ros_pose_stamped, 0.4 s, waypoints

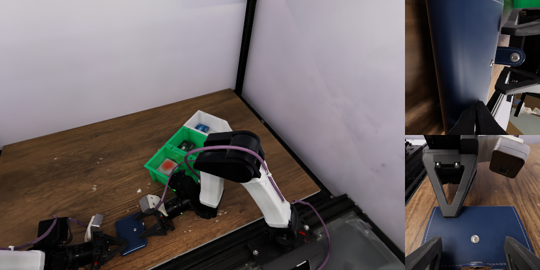R 200 69 35, -2 96 -28, 100 2 0, 54. L 171 126 26, 4 -88 -47, 2 -47 88, 0. Camera -117 0 707, 64 -27 -72, -39 -92 0
right_pose: {position: {x: 0.2002, y: 0.0686, z: 0.0349}, orientation: {x: -0.558, y: -0.571, z: -0.422, w: 0.429}}
right_gripper: {position: 0.0541}
left_pose: {position: {x: 0.1712, y: 0.1257, z: 0.0262}, orientation: {x: 0.857, y: 0.018, z: 0.010, w: 0.514}}
left_gripper: {position: 0.0000}

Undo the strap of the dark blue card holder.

right_pose: {position: {x: 0.1998, y: 0.0701, z: 0.0425}, orientation: {x: -0.570, y: -0.585, z: -0.405, w: 0.412}}
right_gripper: {position: 0.0538}
left_pose: {position: {x: 0.1701, y: 0.1295, z: 0.0196}, orientation: {x: 0.866, y: 0.031, z: 0.007, w: 0.499}}
